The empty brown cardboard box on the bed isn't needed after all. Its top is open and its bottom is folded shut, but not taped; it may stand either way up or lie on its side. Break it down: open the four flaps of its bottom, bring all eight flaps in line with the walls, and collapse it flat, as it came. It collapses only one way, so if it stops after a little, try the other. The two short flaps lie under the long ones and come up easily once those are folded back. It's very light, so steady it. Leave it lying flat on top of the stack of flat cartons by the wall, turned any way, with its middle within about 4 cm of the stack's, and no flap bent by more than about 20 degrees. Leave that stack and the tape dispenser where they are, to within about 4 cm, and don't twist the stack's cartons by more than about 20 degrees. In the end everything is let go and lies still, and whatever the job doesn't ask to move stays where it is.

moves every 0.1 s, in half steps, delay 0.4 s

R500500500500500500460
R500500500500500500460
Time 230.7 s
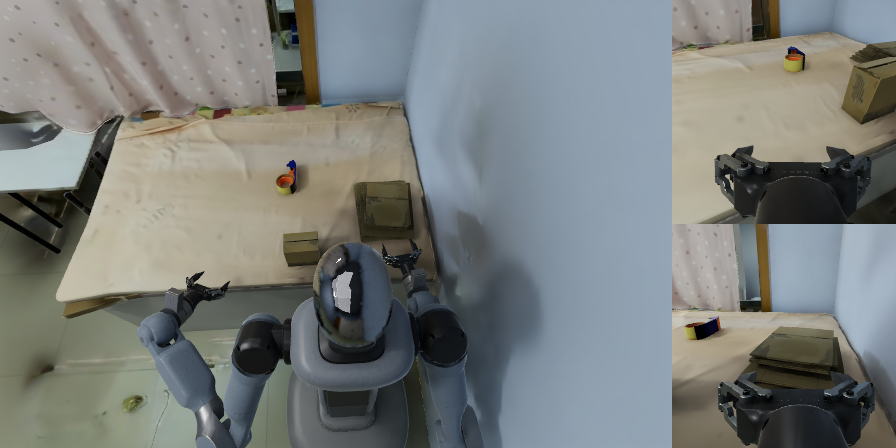C561 R554800397481529594598501520103e580774237 L392798361527558577594501466103e427774234

R500500500500500500464
R500500500500500500483
R500500500500500500494
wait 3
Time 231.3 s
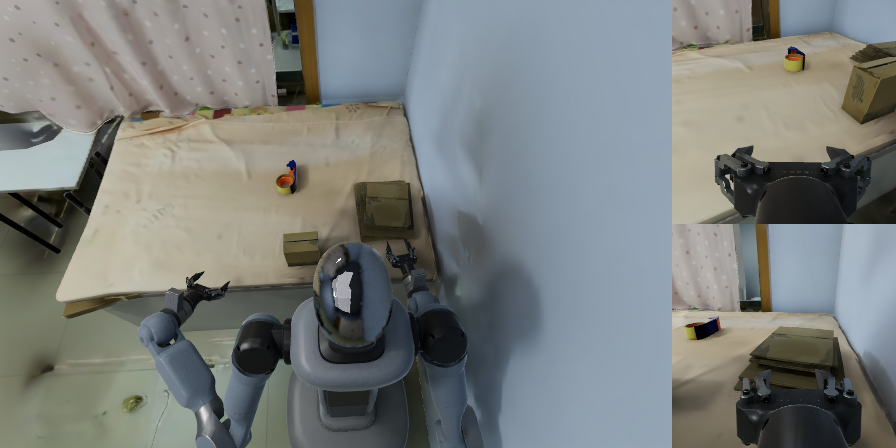C561 R554800397481529594598501520062e580774237 L392798361527558577594501466103e427774234

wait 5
R498502508499500504500e498506508
R494502529498502512500e496524530
R487500559497502524500e493544560
R474492585495500536500e487560587
R460482604494496542500e484566613
R447458618497490546500e481562631
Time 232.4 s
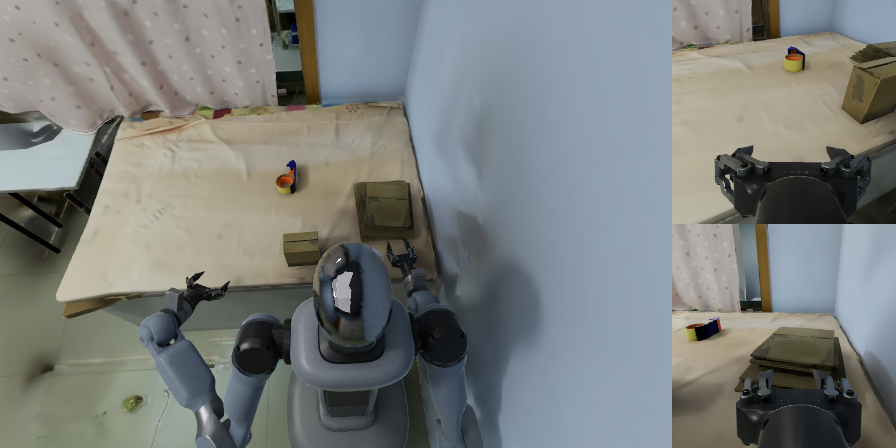C561 R554800400480530593598505520059e579777241 L392798361527558577594501466103e427774234

R434438620498486551500e481552641
R432418613499484549500e481538643
R430406599502480543500e482526635
R436402579503480537500e483514619
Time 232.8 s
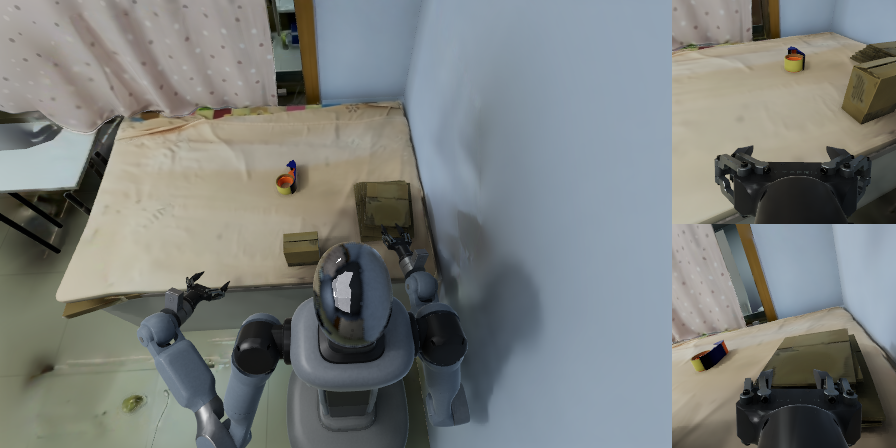C561 R545796419468525591591535522059e577788261 L392798361527558577594501466103e427774234

R450420558501484527500e488504593
R469448535501490516500e493500558
R487480514501496506500e495500524
R495500503
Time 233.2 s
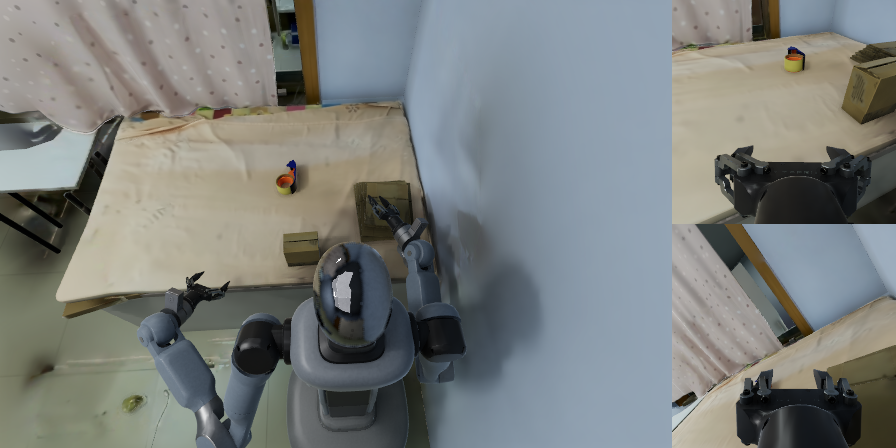C561 R531777439449512586571562533059e573794285 L392798361527558577594501466103e427774234

hold
hold
hold
hold
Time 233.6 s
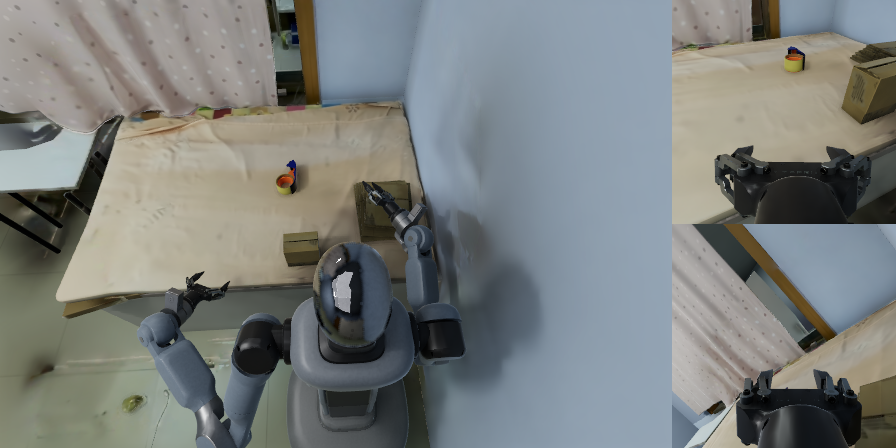C561 R527770443445507583565567537059e572795295 L392798361527558577594501466103e427775234

L525502517503508496500
L550506534508518491500
L558506538508520489500e466490508
L554508537508520489500e458484506
L557514533506522491500
L547512531506518491500
L550506534508520489500
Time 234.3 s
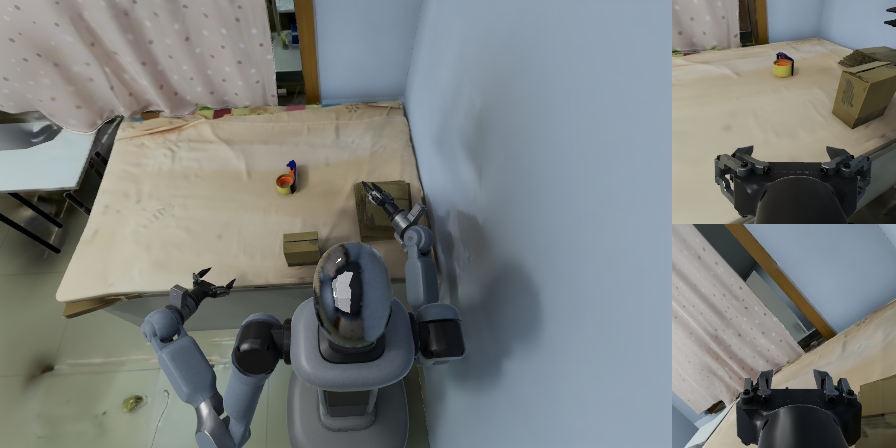C561 R527771443445507583565567537059e572795295 L400798367537553576590499457103e425775237

L556506535509524487500e454492530
L544506527506520491500e452482519
L538512526506520491500
L553508533510524488500
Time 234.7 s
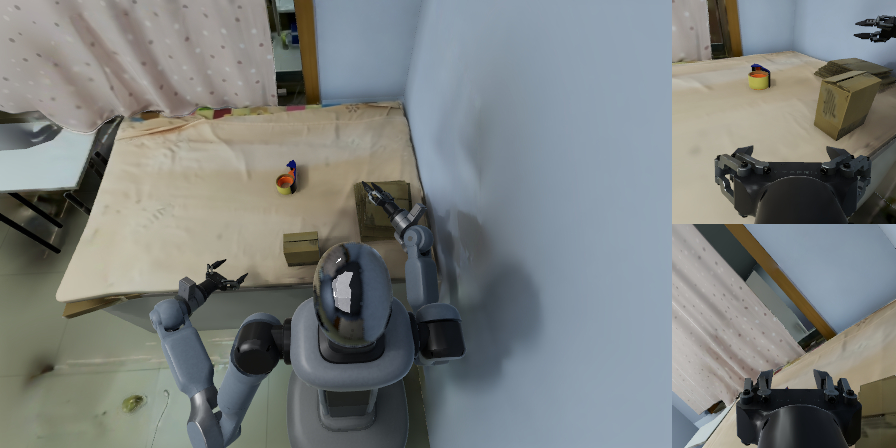C561 R527771443445507583565567537059e572795295 L412800373551546572583496444103e418774241

L534506523506516491500e464492530
L532506522506518491500e455484532
L544510525508526489500
L552510526511530486500
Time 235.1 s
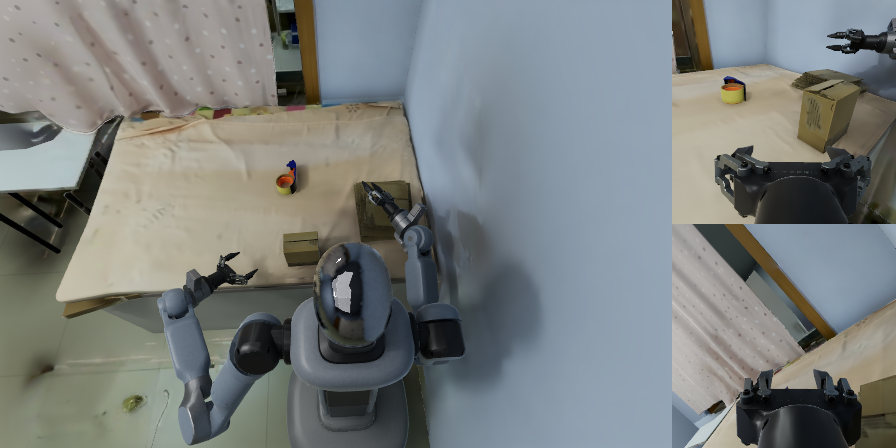C561 R527771443445507583565567537059e572795295 L421801378565538566573494432103e411773246

L544506527511528486500e459496574
L521506518506516491500e456478540
L516510511503516493500
L526508513508520491500
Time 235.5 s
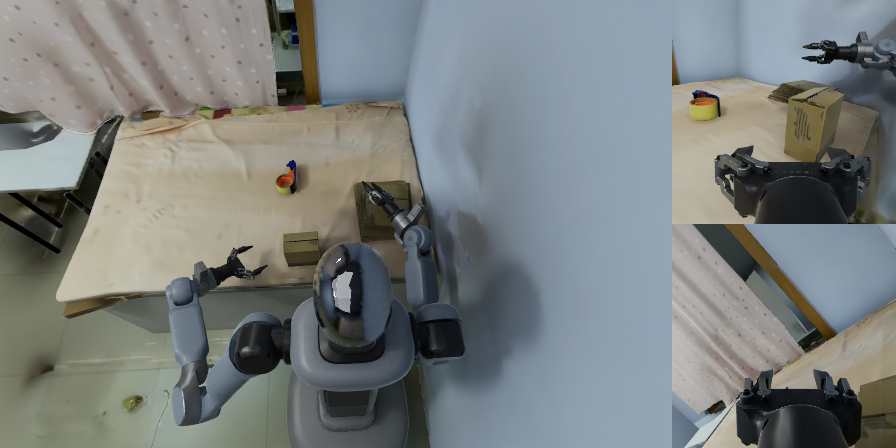C561 R527771443445507583565567537059e572795295 L432801384580527554557494418103e403773258

L522504514508516491500e476490550
L516502511506516491500e471482547
L513508507503518494500
L515502509505514493500
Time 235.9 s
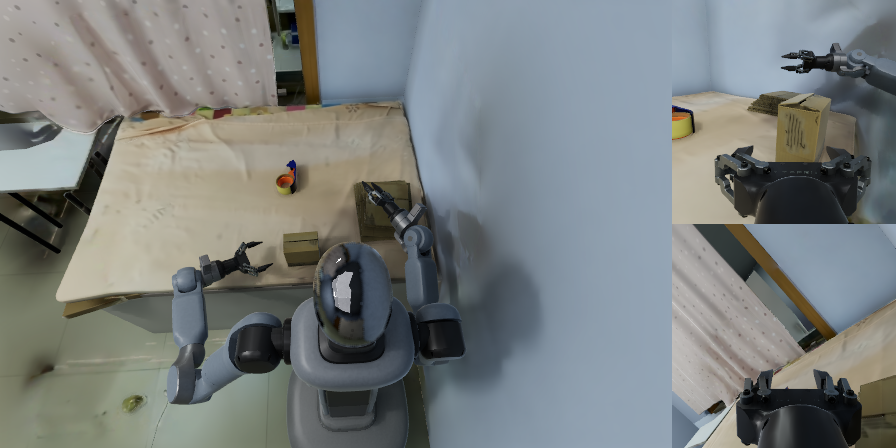C561 R527771443445507583565567537059e572795295 L438802386588519544545494411103e398772268

L511502508505510493500e487490536
L509504504503510494500e468470539
L506506503503512496500
L509504504505514495500
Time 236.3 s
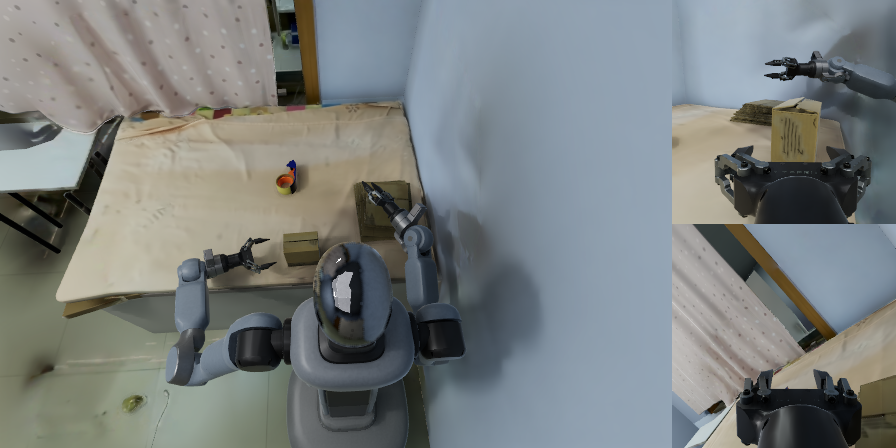C561 R527771443445507583565567537059e572795295 L442802388594512533533497406103e394771279

L510506502505514495500e453434566
L504508501502510498500
L498510502
L498504502
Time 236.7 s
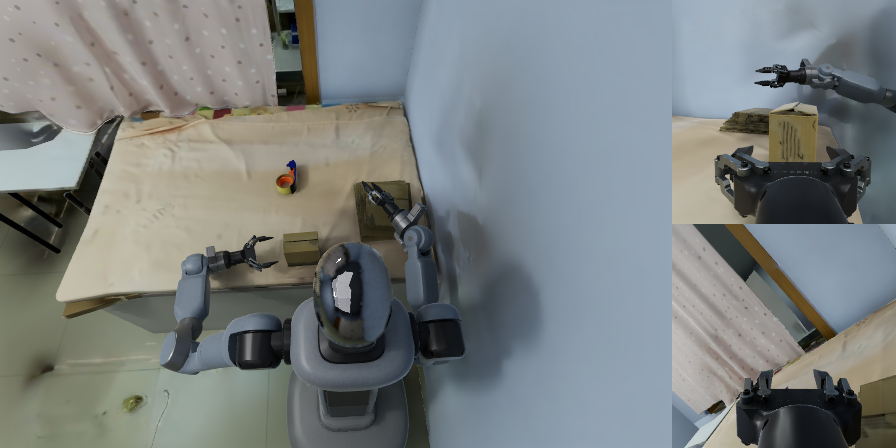C561 R527771443445507583565567537059e572795295 L445801389597504524524499403103e389765288

hold
hold
hold
L526500503500506500500
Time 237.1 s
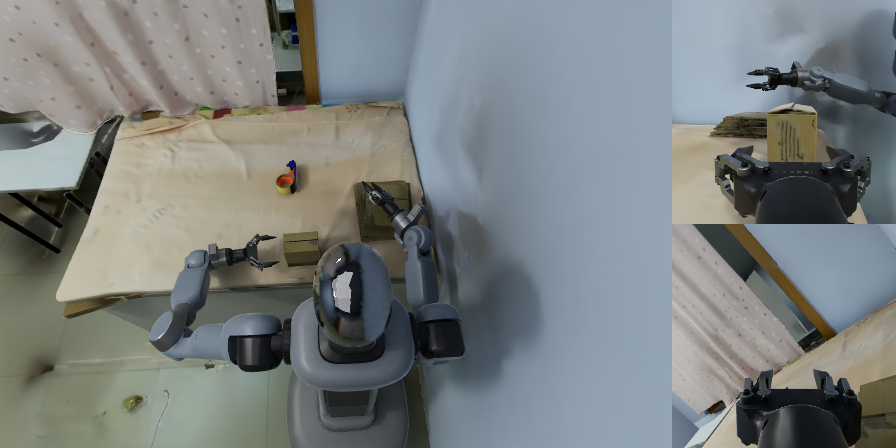C561 R527771443445507583565567537059e572795295 L446802389598503519519500402103e384758296

L548500505500510500500
L554498504500510500500
L542498504500508500500
L530496504
L526498503500504498494e497492514
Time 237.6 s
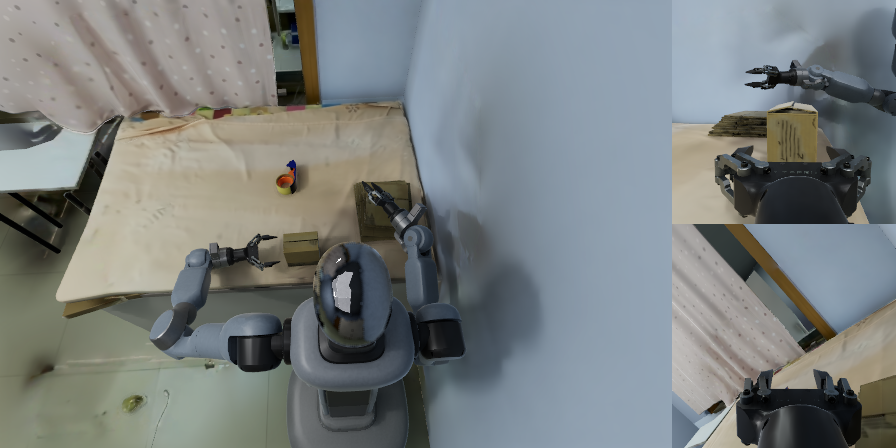C561 R527771443445507583565567537059e572795295 L450803389599504516516500401103e385759297

L524500501500504500494e495488515
L518502501
L514500503
L514500501500502500500
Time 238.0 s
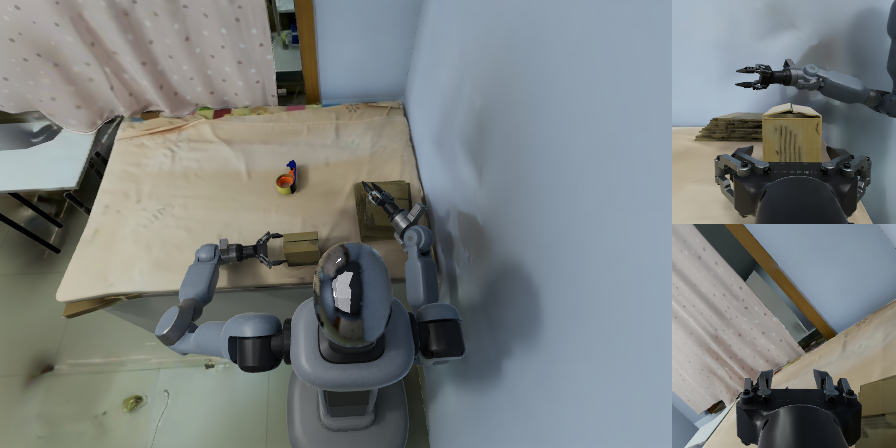C561 R527771443445507583565567537059e572795295 L456802390599503512512500401103e386760300

L516498501
L516498501
L516500501498502500500e497490514
L510500500498502500468e495488515
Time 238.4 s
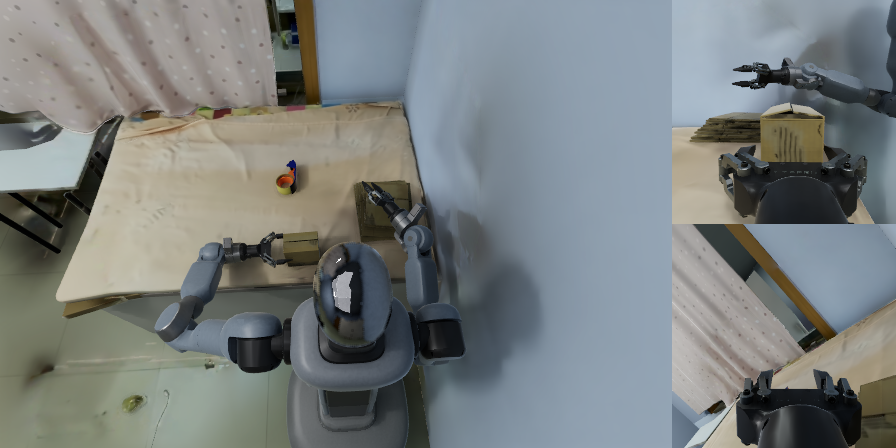C561 R527771443445507583565567537059e572795295 L460803390599504511511500401098e386759302

L502500500500502500468
L500498502502500500477
L500502500500500500488
L502500500500500500488
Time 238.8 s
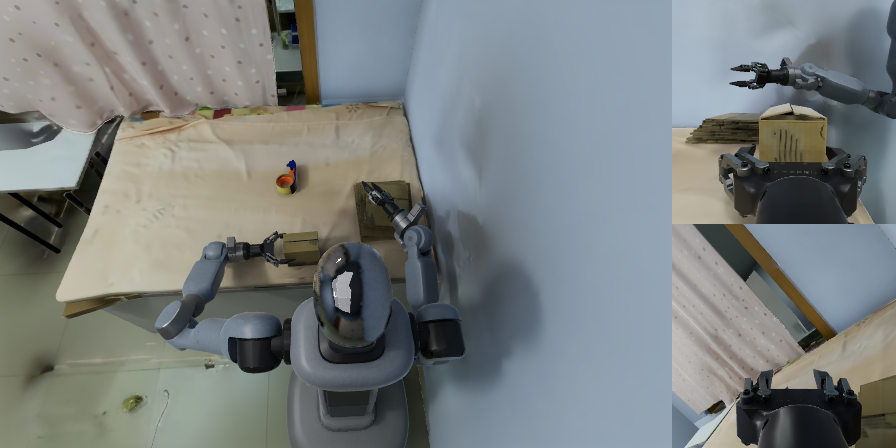C561 R527771443445507583565567537059e572795295 L462803390599504509509499400089e386758303

L502500500500500500488
L503478507490494500490
L505454515480490500490
L509452518476488499490
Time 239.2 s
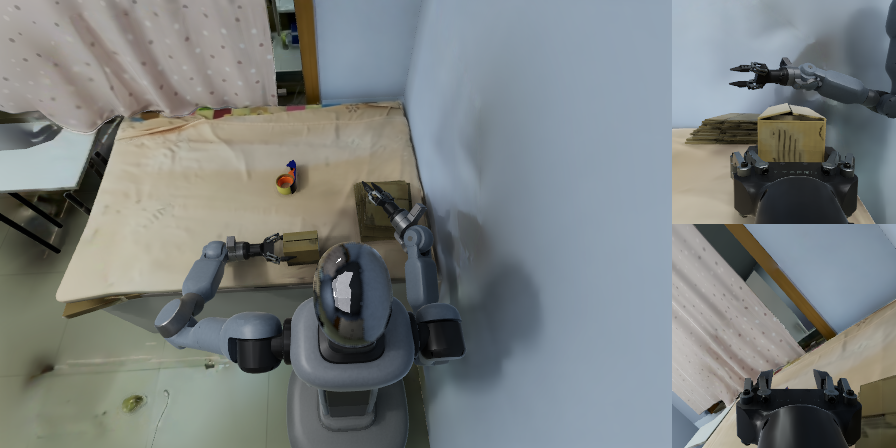C561 R527771443445507583565567537059e572795295 L462802390599504509509500400079e385757303

L514460523471486501490
L515466527467484500490
L516466532469484500490
L520468536469486500490
L520466543469484500490
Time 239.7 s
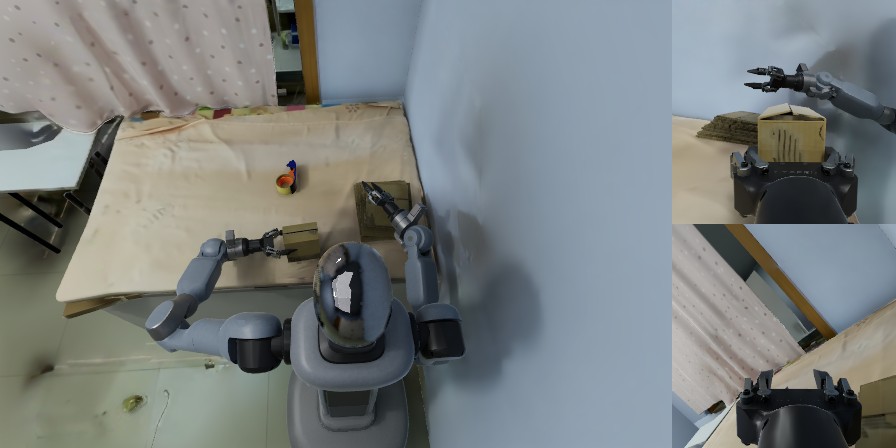C561 R527771443445507583565567537059e572795295 L463795395598506518518485403079e381752300

L521468551471484501490
L523468551471486501490
L524466557469484500490
L528468558469484500490
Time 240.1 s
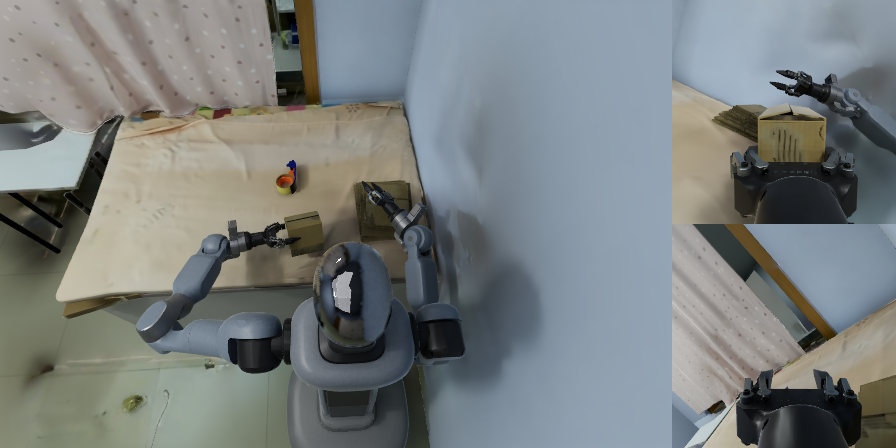C561 R527771443445507583565567537058e572795295 L466789404595513529532459415079e379747299

L529470561472484499490
L531470563472484499490
L520480536484492501490
L521478537485492501490
